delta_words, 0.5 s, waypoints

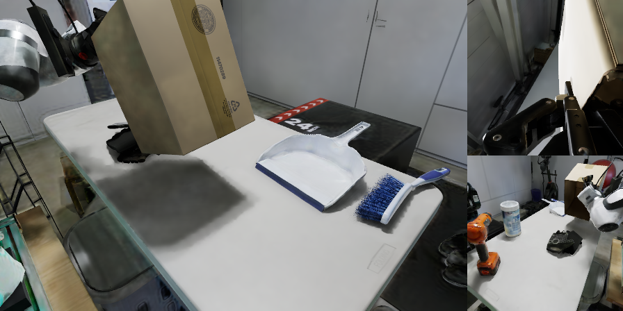R -218 77 674, 92 -35 -19, 29 91 -28, 5. Camera 437, -1 53 85, 100 3 0

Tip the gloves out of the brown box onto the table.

R right 46 up 15 near 42 tipaway 12 cw 1 tipleft 12 close 5
